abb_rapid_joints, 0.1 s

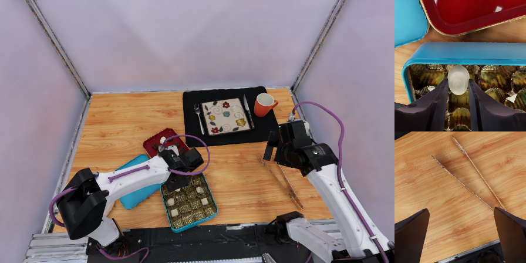R joints 11 58 59 -59 19 26, 229 -304 184, 55 -23 -80, -35 -94 3, 84. L joints -55 93 64 -56 -19 -71, 185 83 65, 31 12 -94, 30 -95 -2, 25. Camera -99 23 874, 55 -3 -83, -5 -100 1
T_ROB_R: MoveAbsJ [11.3,58.0,59.3,-59.4,19.3,26.0], vmax, fine, tool0;
T_ROB_R: g_MoveTo 84.4;
T_ROB_L: MoveAbsJ [-54.9,93.0,63.7,-55.7,-19.4,-71.3], vmax, fine, tool0;
T_ROB_L: g_MoveTo 25.4;

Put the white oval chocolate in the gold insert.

T_ROB_L: MoveAbsJ [-54.9,94.1,63.4,-53.9,-19.3,-70.8], vmax, fine, tool0;
T_ROB_L: g_MoveTo 15.8;
